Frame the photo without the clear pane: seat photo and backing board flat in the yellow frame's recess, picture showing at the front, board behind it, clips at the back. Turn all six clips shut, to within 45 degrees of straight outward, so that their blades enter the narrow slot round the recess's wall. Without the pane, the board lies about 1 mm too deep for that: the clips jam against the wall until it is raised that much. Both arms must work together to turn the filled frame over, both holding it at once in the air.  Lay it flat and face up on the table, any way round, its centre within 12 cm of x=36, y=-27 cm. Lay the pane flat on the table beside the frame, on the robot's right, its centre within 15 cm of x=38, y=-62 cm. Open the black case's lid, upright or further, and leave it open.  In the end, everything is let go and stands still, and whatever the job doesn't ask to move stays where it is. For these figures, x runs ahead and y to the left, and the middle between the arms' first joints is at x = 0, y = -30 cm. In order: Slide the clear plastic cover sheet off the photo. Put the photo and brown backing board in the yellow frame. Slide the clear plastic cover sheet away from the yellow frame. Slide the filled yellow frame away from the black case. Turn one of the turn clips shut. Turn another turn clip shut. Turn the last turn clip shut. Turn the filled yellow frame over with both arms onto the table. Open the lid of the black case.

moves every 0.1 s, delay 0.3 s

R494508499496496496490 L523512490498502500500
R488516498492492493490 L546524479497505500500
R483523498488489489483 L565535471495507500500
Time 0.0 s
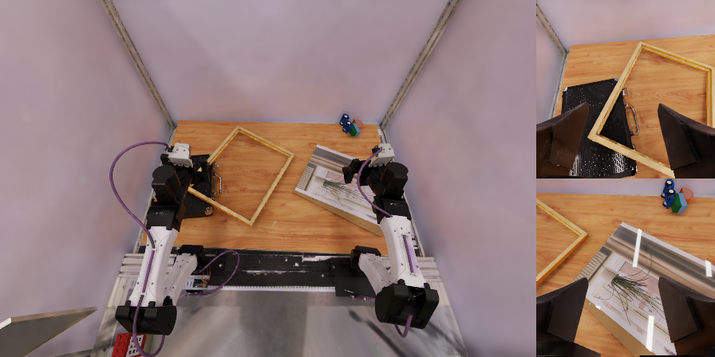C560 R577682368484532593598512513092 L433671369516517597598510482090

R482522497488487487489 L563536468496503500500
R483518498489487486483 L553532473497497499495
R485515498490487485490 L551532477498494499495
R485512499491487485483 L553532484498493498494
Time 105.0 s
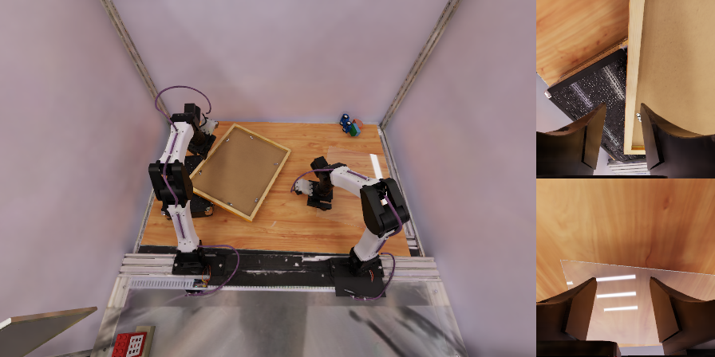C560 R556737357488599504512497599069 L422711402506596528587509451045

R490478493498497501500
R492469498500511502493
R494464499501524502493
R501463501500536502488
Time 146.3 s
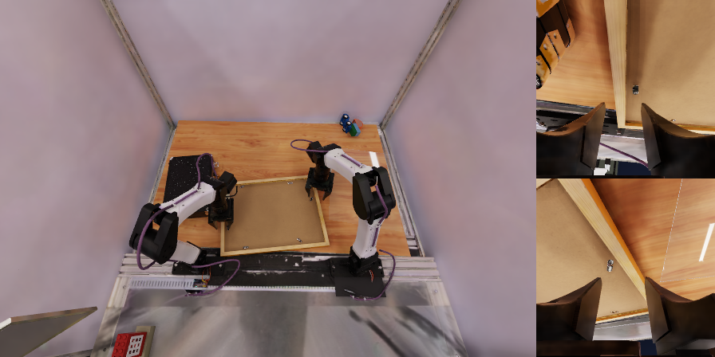C560 R547729362506600496595493469057 L450732327499600500600501503047

L504500499
L504500499
L503500499
hold
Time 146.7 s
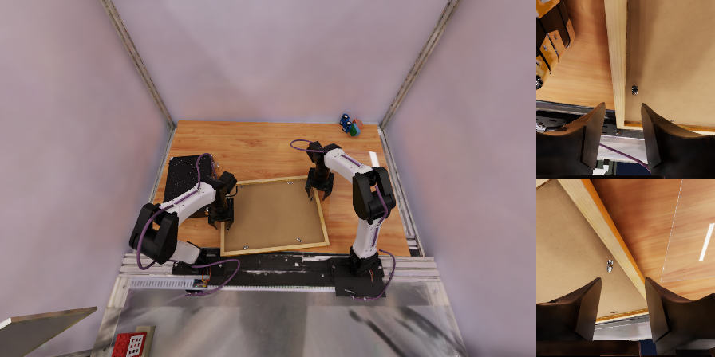C560 R547729362506600496595493469057 L450732327499600500600501504047

hold
hold
R500504501499495500500 L500504504
R500508503499490500500 L500507507
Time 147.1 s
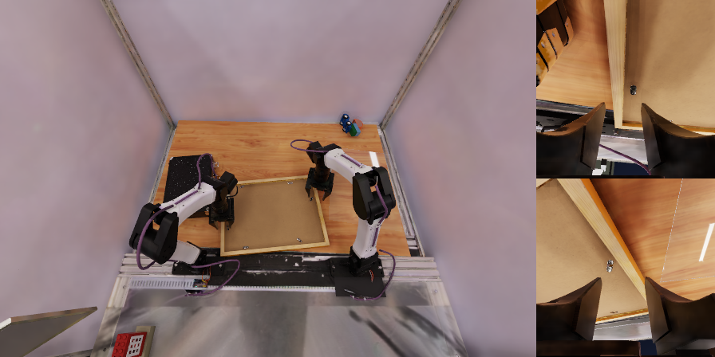C560 R547729362506600496595493469057 L451732327499600501600501506047

R500508503500490500500 L500508507
R500511503499493500500 L499510505
R500513501499496500500 L499510503
R500513500 L498510502
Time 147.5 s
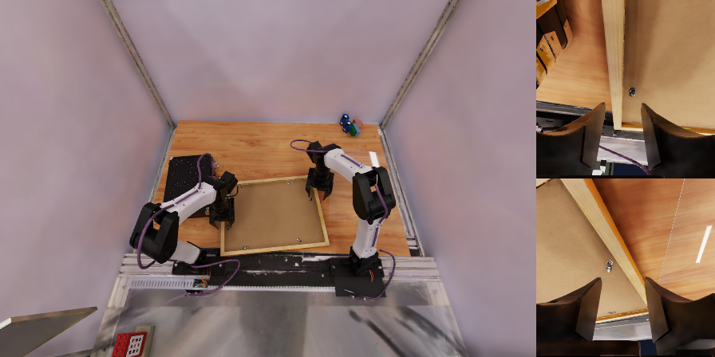C560 R548729362506600496596493473057 L451733328499600501600501506047

R500514499 L497511500
R500514500 L497511499
R500514500 L496511498
R500514499 L496511498
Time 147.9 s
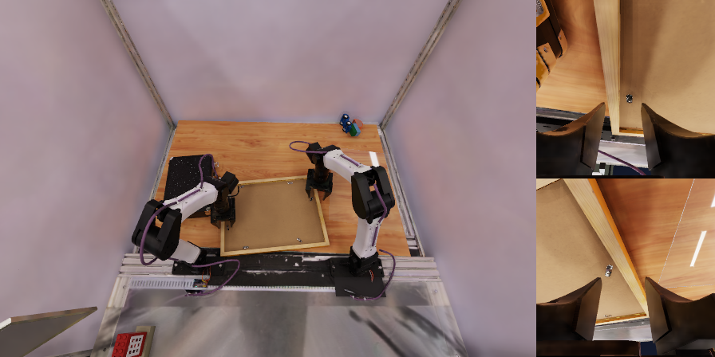C560 R548731363506600497597493477057 L452735329499600502600500506047

R500511499 L496509499
R499508500 L497506499
R499506500 L497504500
R499506500 L497504500
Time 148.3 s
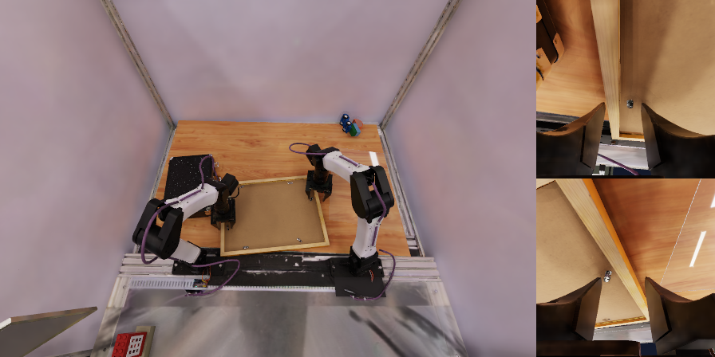C560 R548733362506600497597493477057 L452737329499600502600501506047

R500506500 L497504500
R500506499 L497504500
R500505499 L497504500
R500503499 L497504500
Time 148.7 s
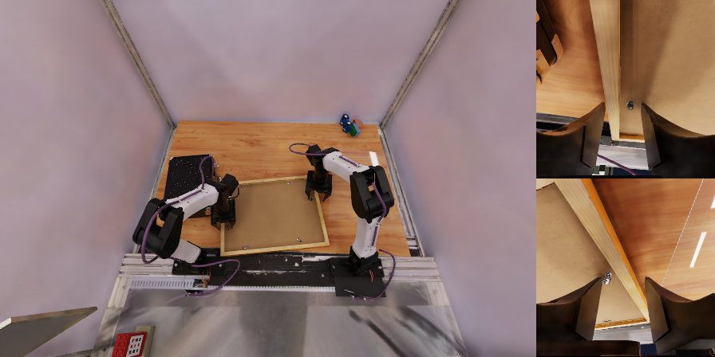C560 R548734362506600497597494477057 L452738329499600501600500506047

L498503499
L498503499
L498503499
L498503499
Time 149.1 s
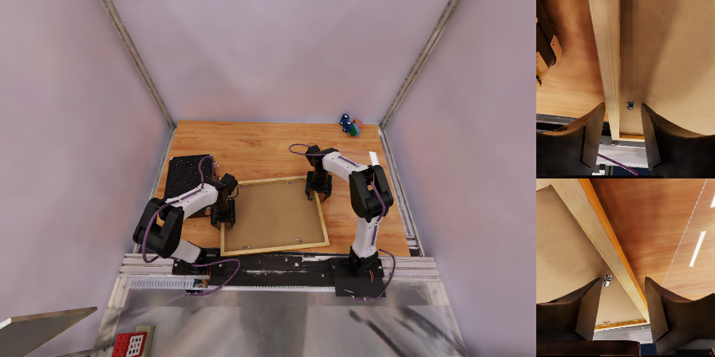C560 R548735362506600496597493478057 L452738329501600500600499506047

L498503499
L498503499
L498503499
L498503499
L498503499
L498503499
R499500499 L498503499
R499499498 L498503499
R499500497500496499486 L498503499
R498500497499492498486 L498503499
R500500497499488496485 L498503499
R504500497499485493494 L498503499
R504500496499483493491 L498503499
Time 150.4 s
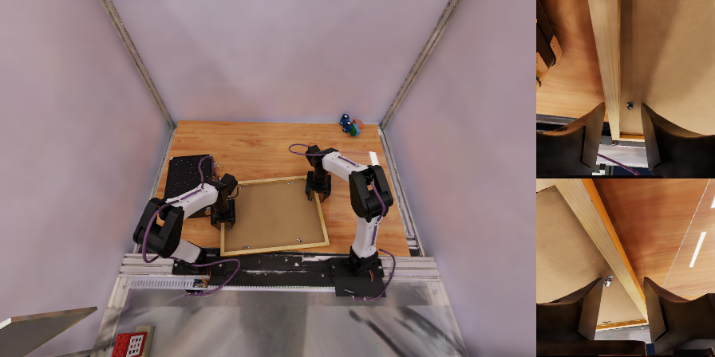C560 R547735363506600497598494479049 L452738329501600500600499506047

R504500496499481493493 L498503499
R504501497499482494504 L498503499
R502501499499483495506 L498503499
R502501499499488496505 L498503499
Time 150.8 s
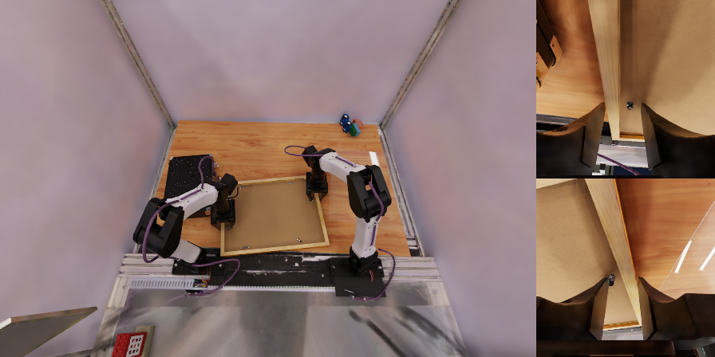C560 R547735362509600499599491492037 L452738329501600500600499506047

R501501498498493498500 L498503499
R502501497498496498500 L498503499
R502501497498498498500 L498503499
R502501497 L498503499
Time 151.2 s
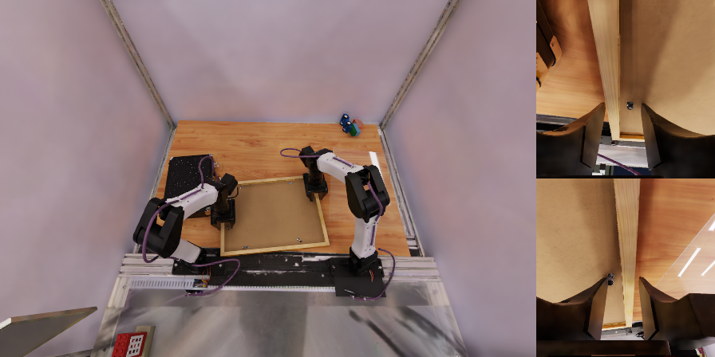C560 R547735363512599500599488506041 L452738329501600500600499506047

R502501497 L498503499
R502501497 L498503499
R502502497 L498503499
R502502497 L498503499
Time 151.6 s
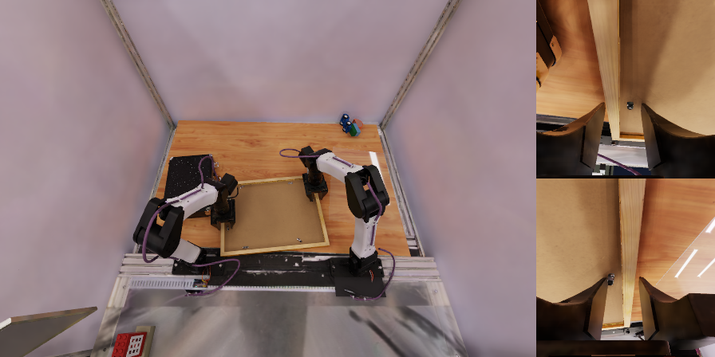C560 R547735363512599500599488508041 L452738329501600500600499506047

R502501497 L498503499
R502501497 L498503499
R502501497 L498503499
R502501497 L498503499
R502501497 L498493502500501503496
R502501497 L498483505500500505500
R502501497 L498484505499500506500
R502501497 L498486506500500506500
R502501497 L499492503500500506500
R502501497 L499497500500500506500
R502501497 L500496501500500505500
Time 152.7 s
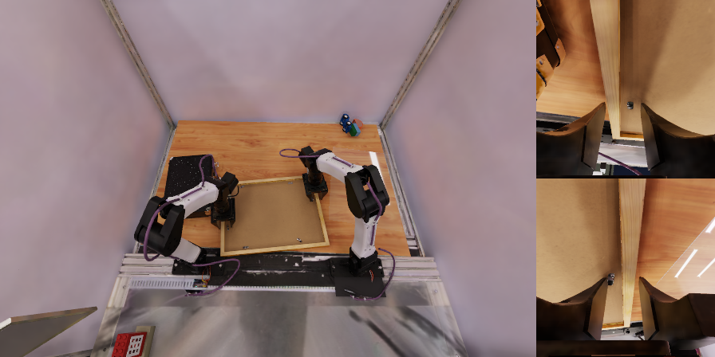C560 R547735363512599500599488508041 L451737330499600500600501506045

R502501497 L500497502501499504500
R502501497 L500499501501499505500
R502501497 L499501501500499505500
R502501497 L499503501500499505500
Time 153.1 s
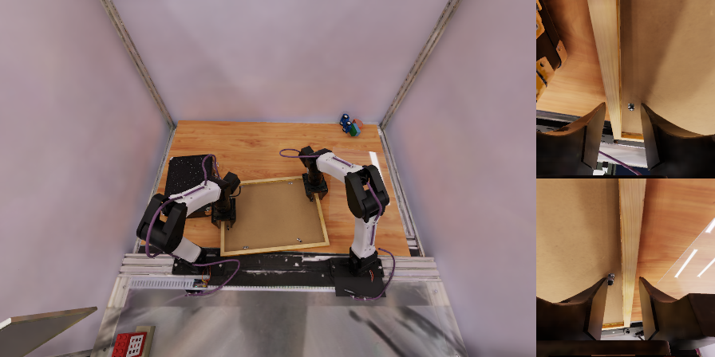C560 R547735363512599500599488508041 L451738330496600499600504504045

R502501497 L499503501500498504500
R502501497 L499503501501498503500
R502501497 L499503500501498503500
R502501497 L499503500501498503500
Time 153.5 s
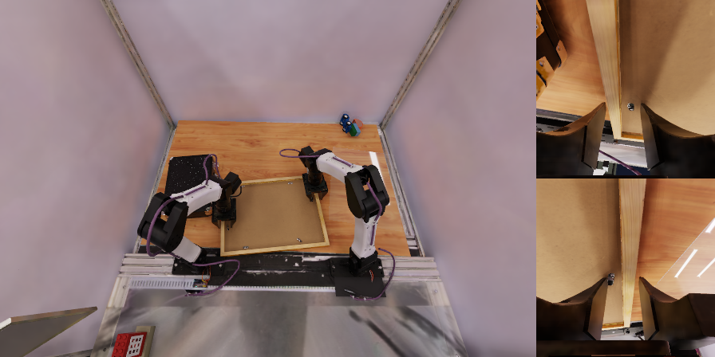C560 R547735363512599500599488508041 L451738330494600499600506504045

R502501497 L499503501501498503500
R502501497 L499503501501498503500
R502501497 L499503500501498503500
R502501497 L499503501501498503500
R502501497 L499503500501498503500
R502501497 L499503500501498503500
R502501497 L499503500501498503500
R502501497 L499503501501498503500
R502501497 L499503501501498503500
R501501498499500498492 L498503500501498502490
R501502498499500498492 L498503499501498501490
R503502499499500497481 L496503499501498503479
R506501500499500496486 L494503498501499504483
R505501500499500499487 L495502498501499501485
R504501500498501502490 L497500498502499498489
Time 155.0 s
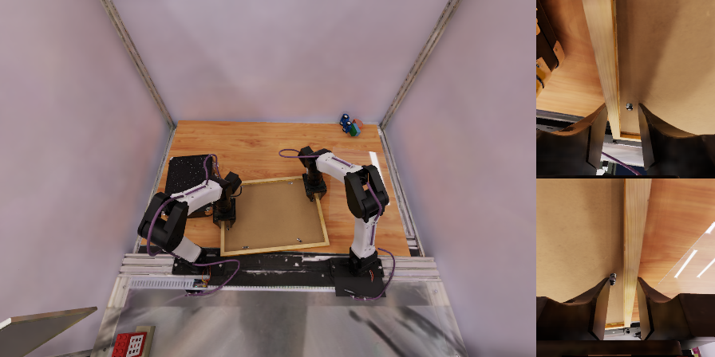C560 R547735363512599500599488509034 L451738330495600498600505504037

R503501500498502505491 L498500498502499495491
R501500499498501508491 L499500498502499492491
R502500499498501511490 L499500497501499490490
R502500499498501512490 L499499497501500490490
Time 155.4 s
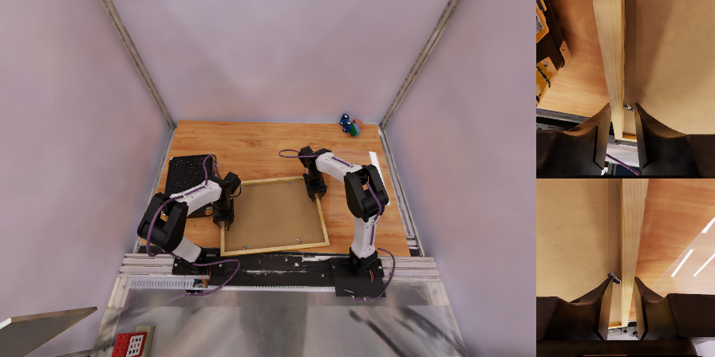C560 R547735362513599500599487511028 L450738330494600499600506505030

R501500499499501513490 L499499497501501490490
R499498499499501513492 L499499497501502490490
R500498499500500510491 L498499497501502492490
R501498499500500508492 L497499497501502495490
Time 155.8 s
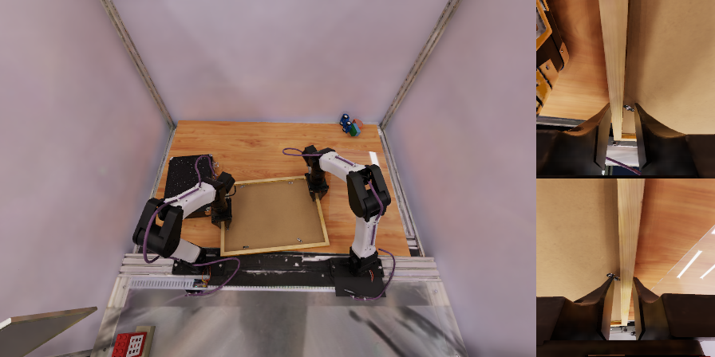C560 R548735362507600498599494510024 L450738330503600501600497507029

R502498499501500502490 L499499497500502500490
R502499499501500498490 L499500497500502505491
R502499498501500495490 L499500498499502507491
R502500498502501494490 L498500498499502509490
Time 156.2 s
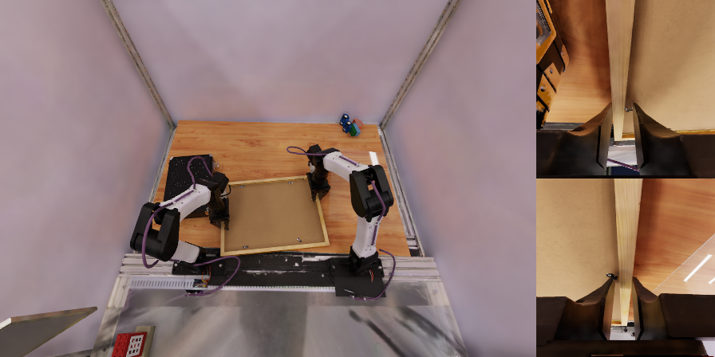C560 R548735363498600497599502510023 L450737330511599501599489508025

R504500499502501494490 L498500498499501508490
R504499499501501495490 L498500498499501506490
R504499499501501496490 L498500498499500504490
R504499499501501496490 L498500498499500504490
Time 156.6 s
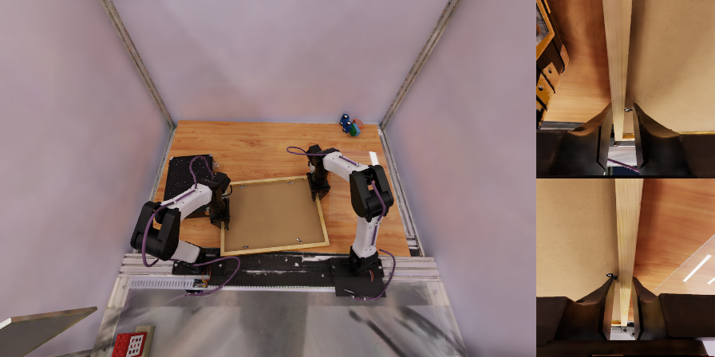C560 R548735363499600497599501510023 L450738330508600501599492506025

R504499499501501496490 L498500498499500504490
R504499499501501496490 L498500498499500504490
R504499499501501496490 L498500498499500504490
R504499499501501496490 L498500498500500504490
R504499499501501496490 L498500498500500504490
R504499499501501496490 L498500498500500504490
R504499499501501496490 L498500498500500504490
R504499499501501496490 L498500498499500504490
R503499499501501496490 L498500498499500504490
R505499501501503496490 L498500504500501504490
R507499502501504496490 L498499510500502504490
R509498505501505496490 L499499518500504504490
R511498507501507496490 L500498527501506503490
R513498510501509496490 L501498536503507502490
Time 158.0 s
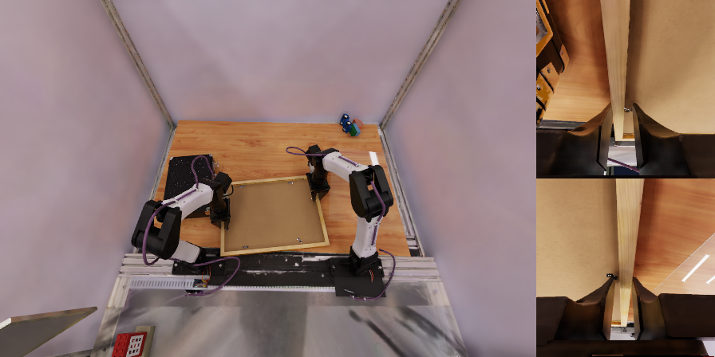C560 R548735363500600497599500511023 L450738330507600501600493506025

R513498511501509497490 L502498542506508502490
R511498510501508497490 L502498539508508501490
R510498510502507497490 L501498536508507501490
R509498511502507497490 L501499535509506501490
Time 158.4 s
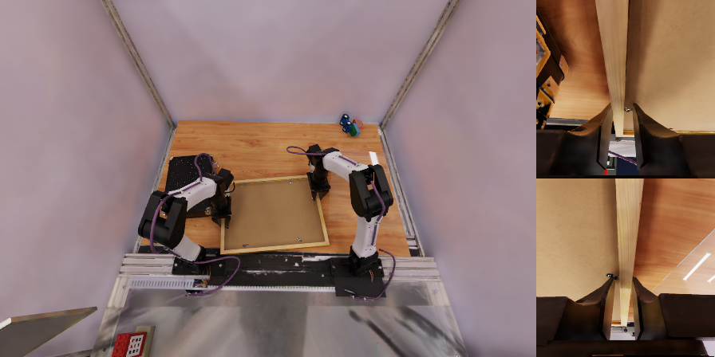C560 R549735363501600497600500508023 L450738332505600493600495503025

R508499511502507497490 L501499536509506501490
R508499512503506498490 L501499536509506502490
R507499511503506498490 L500499533510505502490
R507499512504505498490 L500499533510505502490
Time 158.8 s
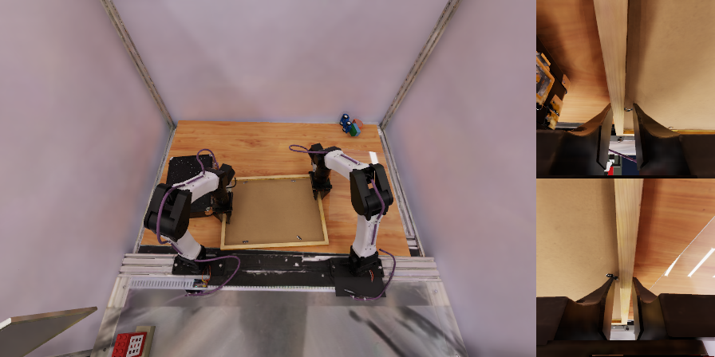C560 R550735364501600495600499504023 L451738337505600492600495500025

R506499512504505498490 L500499533511505502490
R507499513504506498490 L500500535511505502490
R507499513504506498490 L501500535511505502490
R506499513504505498490 L501500533511505501490
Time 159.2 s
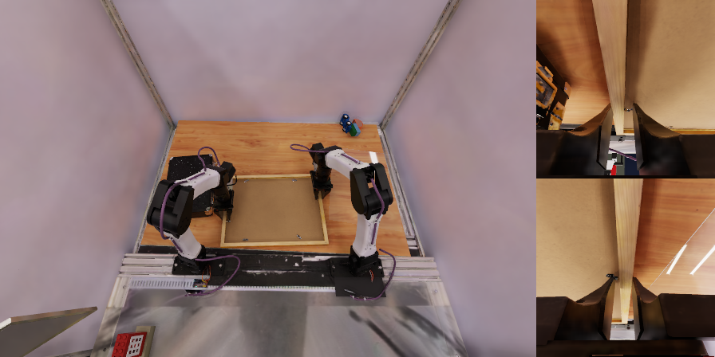C560 R551735364501600494600499502023 L451738339505599491600494498025

R506499512504505498490 L500500531511504501490
R505499512504504498490 L500500529511504501490
R505499511504504498490 L500500529511504501490
R505499511504504498490 L500500529511504501490
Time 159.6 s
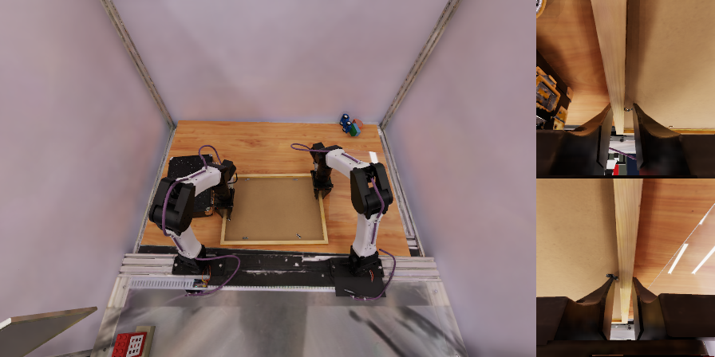C560 R552735365501600494600499501023 L451738341505599490600494496025

R505499511504504498490 L500500529511504501490
R505499511504504498490 L500500528511503501490
R505499511504504498490 L500500528511503501490
R505499511504504498490 L500500528511503501490
R505499511504504498490 L500500528511503501490
R505499511504504498490 L500500528511503502490
R505499511504504498490 L500500528511503502490
R505499511504504498490 L500500528511503501490
R505499511504504498490 L500500528511503501490
R505499511504504498490 L500500528511503501490
R500500500500500500490 L500500500500500500490
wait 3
R499499501500500500521 L501499501500500500520
R498498501500500500521 L502498501500500500520
R497496501500500500518 L503497501500500500517
R494495501 L505496502
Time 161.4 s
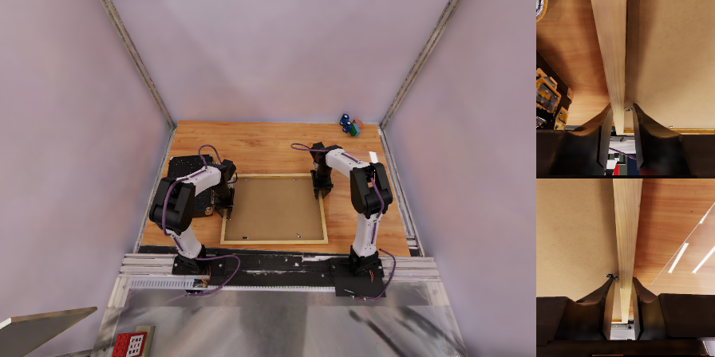C560 R552735365502600494600498500023 L451738341505599490600494496025

R493487501 L506488502
R493479501 L506480502
R493471501 L506471502
R493463502502501503500 L506463502
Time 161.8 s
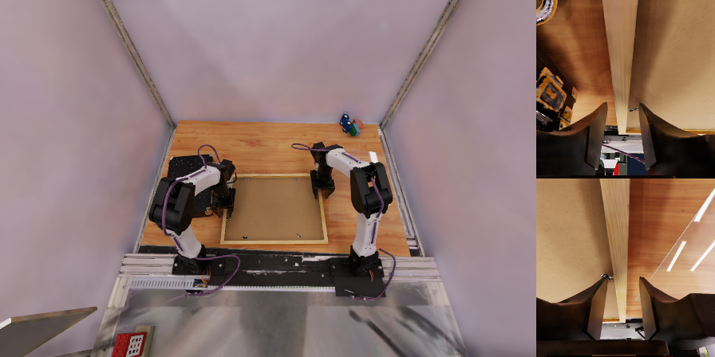C560 R553735365504600493600496500042 L450737341504599490600495496041

R494467499 L505467500
R495473497 L504473497
R495477496 L504478495
R495478498502501502500 L504481497
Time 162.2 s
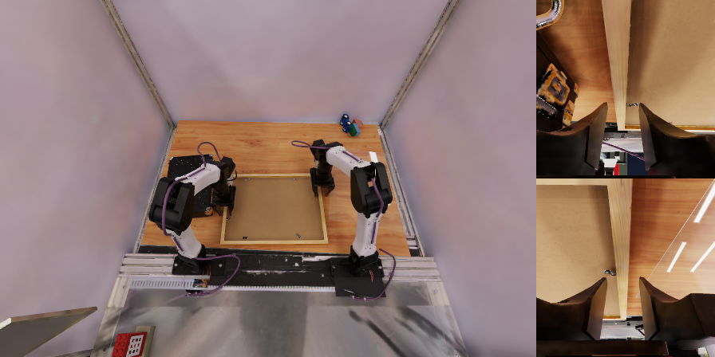C560 R553732366503600494600497500042 L451734343504599491600495496041

R494478499502501503500 L504483499
R494478500503501503500 L503489499
R494480500503500503500 L501496498
R495485499503500502500 L501501498
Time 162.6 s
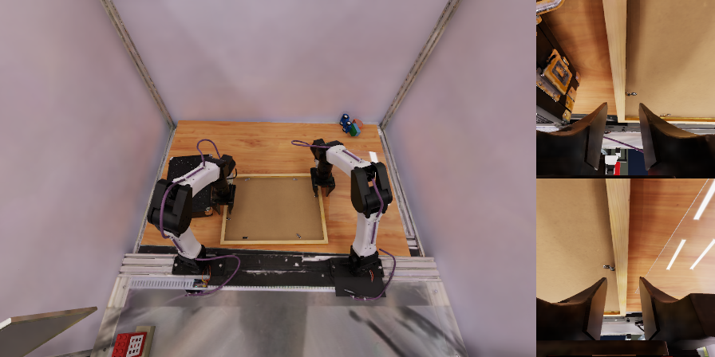C560 R553731366504600492600496500042 L451730342504599491600495495041

R496491499 L501502499
R498498499 L501502501
R499502500 L501502501
R500503501 L500502501
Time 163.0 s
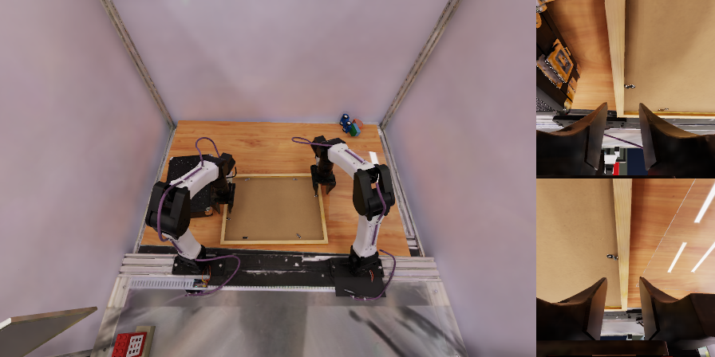C560 R552726366503600495600497500042 L451728342505599491600495496041

R500503501 L500502501
R500503501 L500502501
R500503501 L500502501
R500503501 L500502501
R500503501 L500502501
R500503501
R500503501
R496500505499512500500 L504499494501512500500
R491496510500524501500 L508496488501524499500
R485495516500535501500 L514495480502536499500
R481496518500542501500 L514494475503543498500
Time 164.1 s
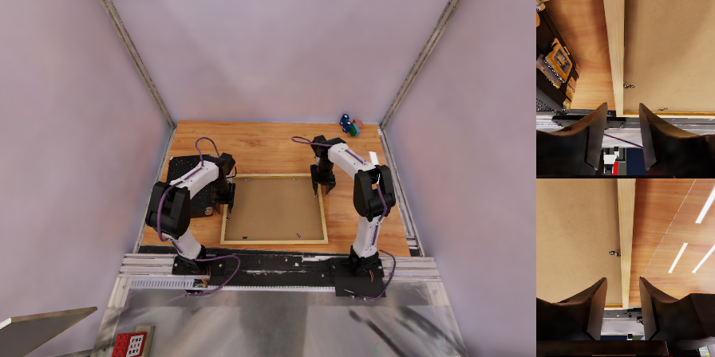C560 R551725365502600495600498499042 L452728342505599491600495496041

R477498519499545501500 L514495469503546498505
R475501520498548501500 L514496467503546498505
R473502523498549501505 L515499466503546498506
R471502524498549500505 L516501465502546498500
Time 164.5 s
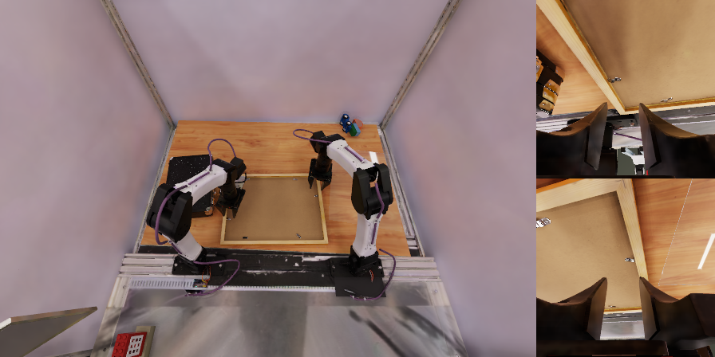C560 R547723372499600498596500470042 L457727336504599490593493465041

R470504524499549500505 L517504467502546497500
R471505523499549500500 L518505469502546496500
R475507521499549499500 L517507473502545496500
R477508521499550499500 L516508475501545495500
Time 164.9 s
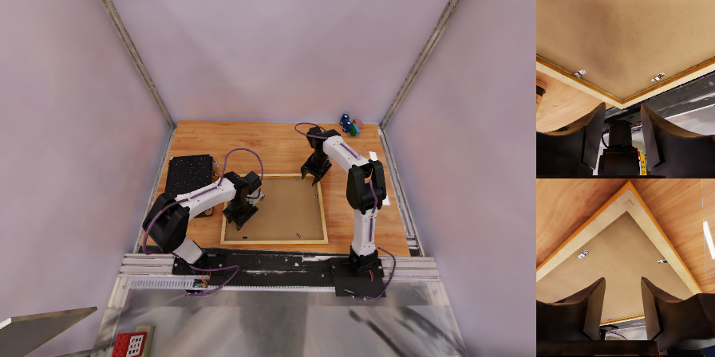C560 R540723379497600500577502436047 L461726325502599489571491430046

R482513519499548498500 L514513480501543495500
R486517516499546497500 L512517483500541495500
R494514512499534497500 L507514490500529496500
R500510509500522497500 L504508497500518496500
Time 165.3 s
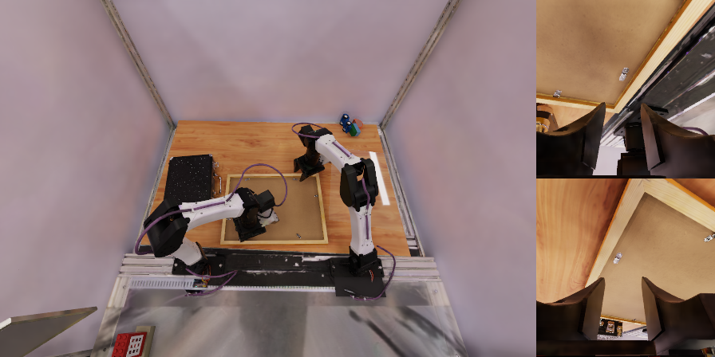C560 R530725387495600502537504407048 L467728315500599489527489404046

R503504507502512497500 L501504501500508497500
R504502506502506497500 L499503501500505498500
R505502505502503497500 L498503500500503499500
R505502503501502497500 L497503499
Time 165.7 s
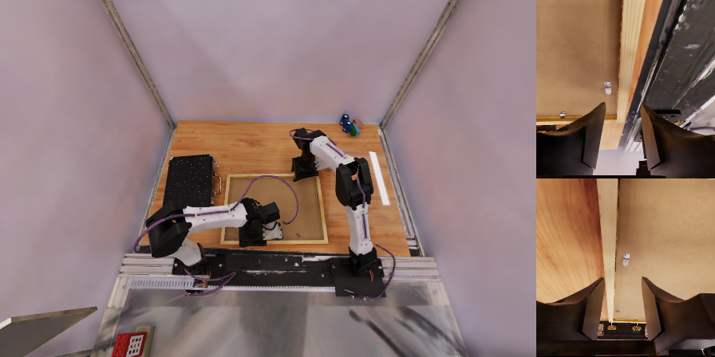C560 R527728389496600500507500400048 L469731312499599489500489401046

R504502502501501497500 L498502499
R503502502
R502502501
hold
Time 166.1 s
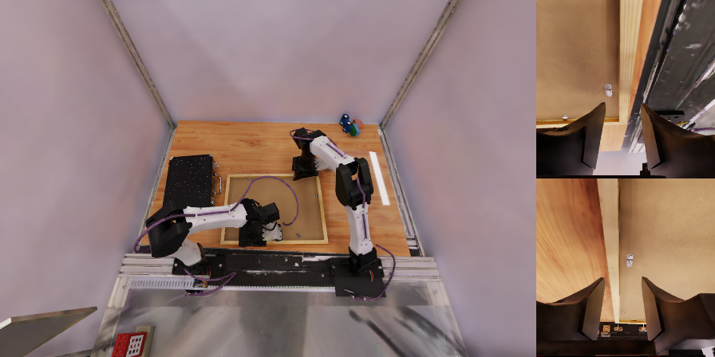C560 R527728390497600501503501400048 L468732312499599489497489401046

hold
hold
hold
hold
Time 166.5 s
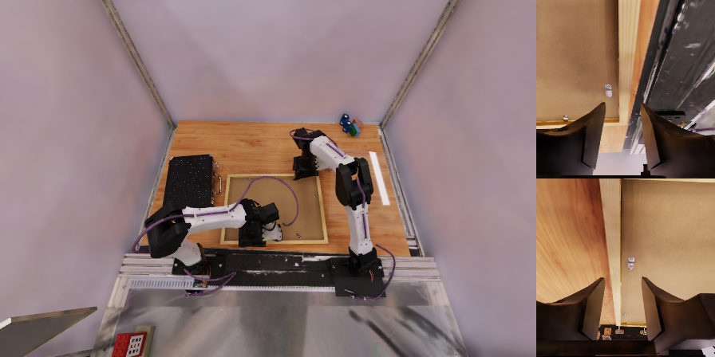C560 R528729390499600502502502400048 L469732312500599489496489401046

hold
R502503500500500500500 L500503503
R504506500500502500500 L500507506
R503506500 L500507506
R504509499 L500510505
R504513497 L500511503
R505514496 L499512502
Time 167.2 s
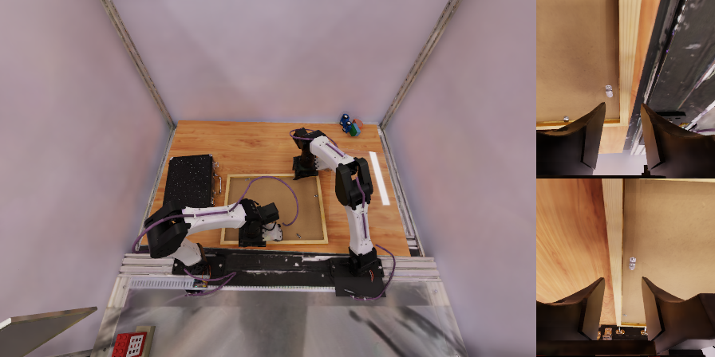C560 R528729391498600502502502400048 L469733313501599489496489401046

R505515494 L499512501
R505515494 L499512501
R505515494 L499512501
R506515494 L498512500
